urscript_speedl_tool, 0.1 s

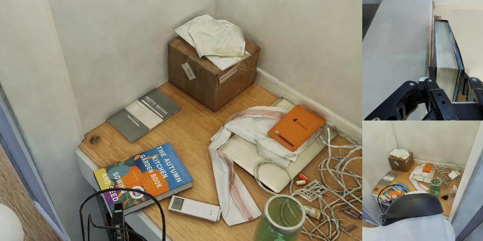R -159 898 503, -16 10 98, -2 -99 10, 33. Camera 915, 0 74 68, 100 0 0

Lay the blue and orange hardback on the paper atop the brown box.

speedl(in_tool([-0.001, 0.200, -0.003, -0.24, 0.11, -0.03]), a=5)
rq_move(254)
